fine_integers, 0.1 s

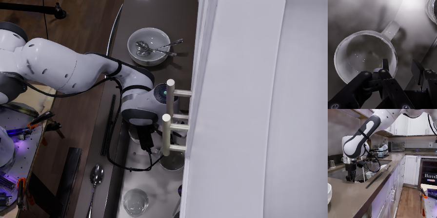R 641 94 -79, 1 0 -100, -38 93 0, 40. Camera 697 -439 1135, -6 48 -87, 99 12 0
64141,9406,-7904,-6042,30748,48,3966

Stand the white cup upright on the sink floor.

64845,9595,-11901,-6100,30872,43,3949
